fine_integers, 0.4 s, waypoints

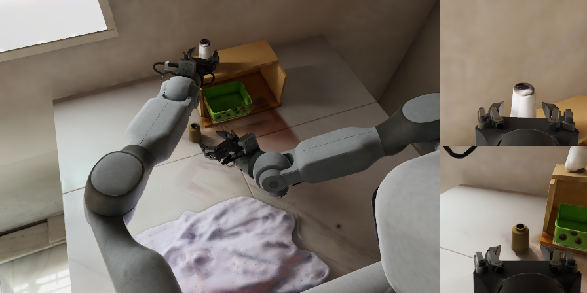R 628 5 90, 81 30 -50, 35 -94 0, 70. L 863 -65 233, 84 -48 -25, -50 -87 0, 68. Camera 39 174 961, 52 -18 -83, -33 -94 0
62787,494,8964,-25370,-4552,-14683,7043,86348,-6452,23332,21904,-5786,16889,6798

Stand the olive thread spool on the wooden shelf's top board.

66177,1576,6866,-25371,-4576,-14695,6960,80444,-2212,24037,22475,-5699,16339,6988
